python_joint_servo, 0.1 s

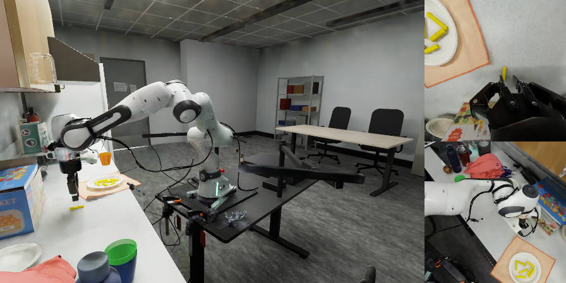R joints 33 43 -57 -99 41 117 -23, 635 -161 193, -1 1 -100, 28 96 0, 32. Camera 811 850 612, -68 -70 -21, -71 70 0
arm.servo_j([0.572, 0.753, -1.003, -1.720, 0.719, 2.043, -0.393])
arm.gripper.move(0.032)

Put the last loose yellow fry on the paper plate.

arm.servo_j([0.564, 0.791, -0.983, -1.736, 0.762, 2.095, -0.396])
